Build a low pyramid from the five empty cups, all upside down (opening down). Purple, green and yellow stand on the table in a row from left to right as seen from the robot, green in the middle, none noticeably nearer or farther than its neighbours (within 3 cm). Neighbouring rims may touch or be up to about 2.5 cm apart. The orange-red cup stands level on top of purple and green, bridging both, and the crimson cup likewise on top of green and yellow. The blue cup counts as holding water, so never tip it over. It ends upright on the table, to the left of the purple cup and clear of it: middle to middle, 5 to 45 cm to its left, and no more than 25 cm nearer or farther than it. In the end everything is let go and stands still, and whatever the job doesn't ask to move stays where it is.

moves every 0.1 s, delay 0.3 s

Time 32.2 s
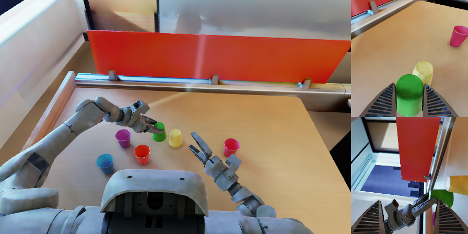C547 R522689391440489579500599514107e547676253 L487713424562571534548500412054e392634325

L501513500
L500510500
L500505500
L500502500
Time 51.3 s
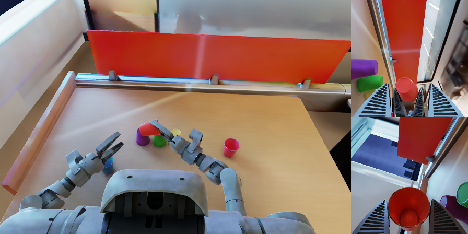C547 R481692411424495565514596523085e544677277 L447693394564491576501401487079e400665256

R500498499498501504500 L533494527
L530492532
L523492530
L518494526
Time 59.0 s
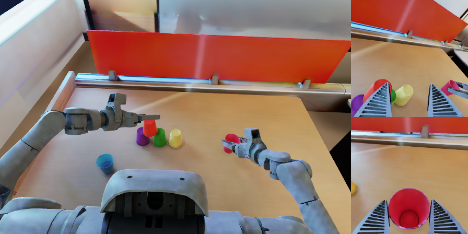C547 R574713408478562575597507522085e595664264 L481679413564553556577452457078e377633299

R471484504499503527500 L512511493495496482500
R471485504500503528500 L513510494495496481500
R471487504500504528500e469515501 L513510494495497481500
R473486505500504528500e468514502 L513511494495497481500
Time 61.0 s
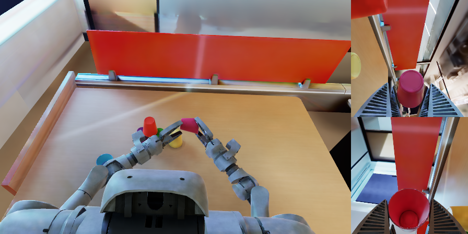C547 R529691414447490584502599513085e552678268 L514692411580490560498401487078e406667292

L506497506500500500490
L503498503500500500490
L501499501500500500490
L500499501500500500490
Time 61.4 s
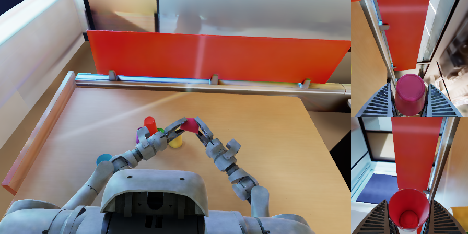C547 R529691414447489584502599514085e552678268 L518691415580490560498401487071e409668296

L500499501500500500490
L500500501500500500490e503502498
L500500501500500500495e503502498
L500500500500500500495
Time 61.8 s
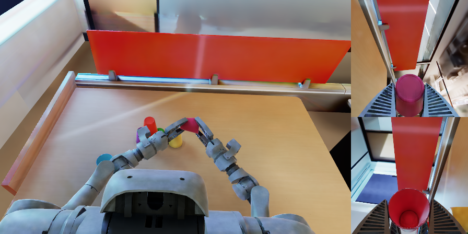C547 R529691414447490584502599514085e552678268 L518691415580490560498401486057e409668296

L500500499500500500495
L500500499500500500505
R499500500500500501524
R499500499500500501524
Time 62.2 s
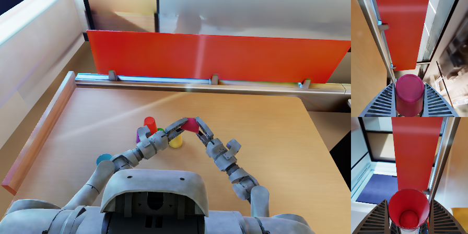C547 R529690415447489584502599514085e552678268 L519690415580490560498401486057e410668296

R504502493500500500516
R508503487
R517506476 L499498500502502503500
R522507468 L497497501504504506500
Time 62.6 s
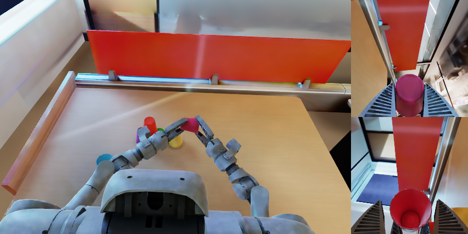C547 R529690414447489584502599514105e553678268 L518691415579491560498401486057e410668296

R522509465 L494494504508507511500
R520510466 L493493504511509514500
R516509473 L489492506514511517500
R511507481 L488492506515512519500
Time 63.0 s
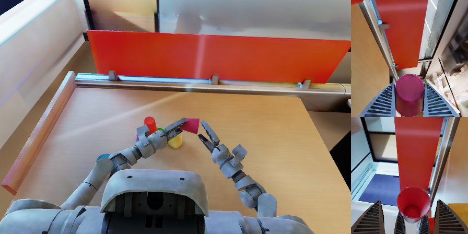C547 R535690405447488584502599515106e555677261 L518691415582493557504402483057e408666298

R506504490 L486491508515512520500
R503503495 L486490508515513520500
R502502498 L486490509516513520500
R502502498 L485488510516512520500
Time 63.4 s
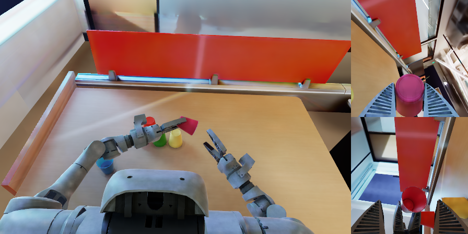C547 R540692397447489584502599515106e558676255 L515689416590504542522410462057e401657309

R502502499 L486488509516512520500
R501502499 L487487508516512519500
R501502499 L487487508516512519500
L487488508515512520500
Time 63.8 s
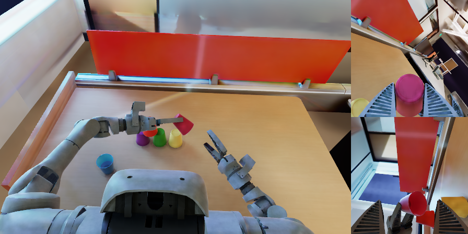C547 R540692396447489584502599515106e558676254 L510688418593522528535429440057e396644320

L488488508515513520500
L488488509516513519500
L488490509516512519500e502474515
L489492509516513519500
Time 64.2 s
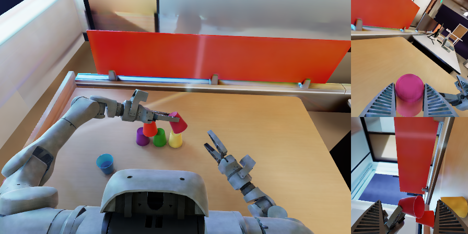C547 R541693396447489584502599514107e558676254 L506686419588543519539454420057e395631329

L492499505514512517500
L492501507513511515500
L494510505510508511500
L496516504508506508500
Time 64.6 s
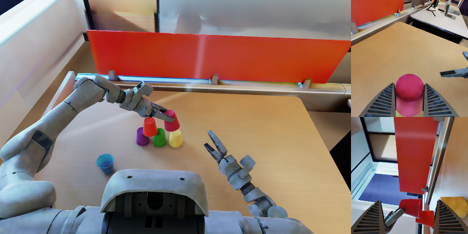C547 R541693396447489584502599514107e558676254 L501687422577562515532483407057e396621335

L499524501504504504500
L501526501
L501524500
L501520499
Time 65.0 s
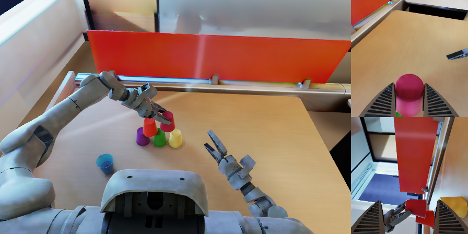C547 R541693396447489584502599514107e558676254 L498692424569571516524499403057e397618337

L501514499
L501511499
L501506499
L501503499
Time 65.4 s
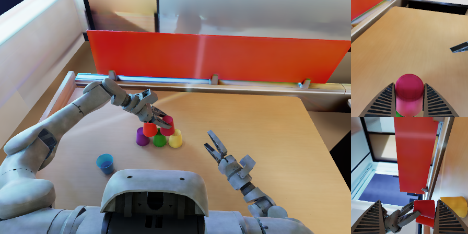C547 R541693396447489584502599514107e558676254 L498700424569571516523500403057e399621337

hold
hold
hold
hold
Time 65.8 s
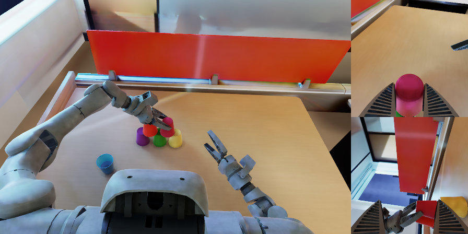C547 R541693396447489584502599514107e558676254 L498702424569571516523499403057e399622337

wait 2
L500501500500500500516
L500503500500500500516
L498496500500500500511
L496488499
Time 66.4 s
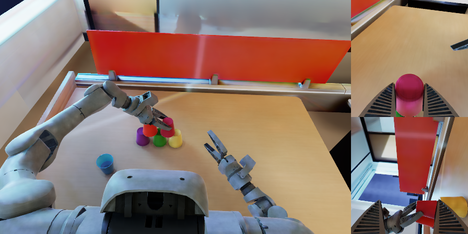C547 R541693396447489584502599514107e558676254 L498703424569571516523500403059e399622337

L492474498
L489464498
L482457497
L477455495
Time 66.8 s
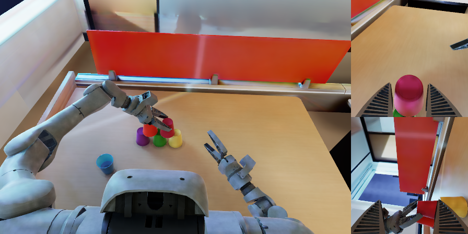C547 R541693396447489584502599514107e558676254 L498701423569571516523500403071e398621337

L476461495
L477468495
L483477496
L488482497
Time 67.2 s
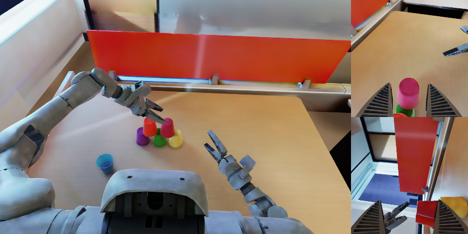C547 R541693396447489584502599514107e558676254 L491685422569571516523500403071e392615334

L495490497
L498494499
L500497499
L500497499
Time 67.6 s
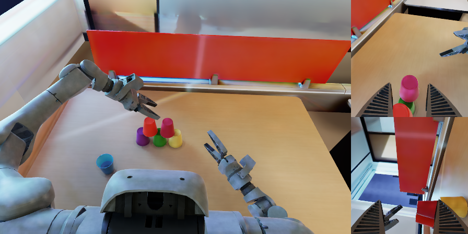C547 R541693396447489584502599514107e558676254 L485678421569571516523500403071e388611332

L500497499
L500497499
L500498499
hold
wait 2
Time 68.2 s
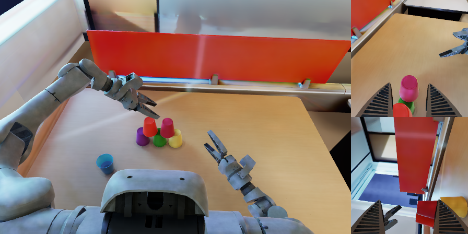C547 R541693396447489584502599514107e558676254 L485677421569571516523500403071e388610332

hold
hold
hold
hold
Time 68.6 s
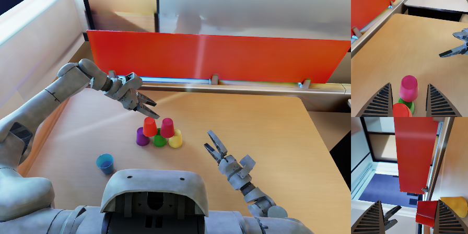C547 R541693396447489584502599514107e558676254 L485677421569571516523500403071e388610331

hold
hold
hold
hold
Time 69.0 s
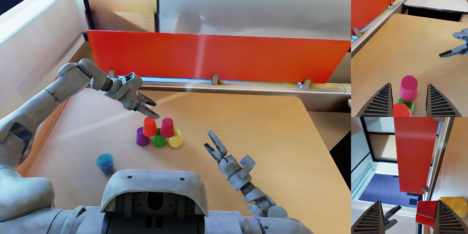C547 R541693396447489584502599514107e558676254 L485677420569571516523500403071e388610331

hold
hold
hold
hold
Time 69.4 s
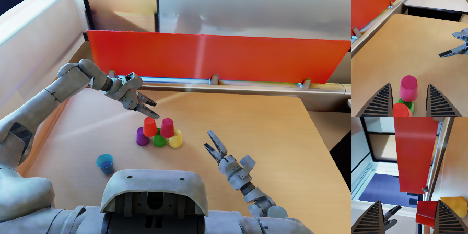C547 R541693396447489584502599514107e558676254 L485677420569571516523500403071e388610331

done
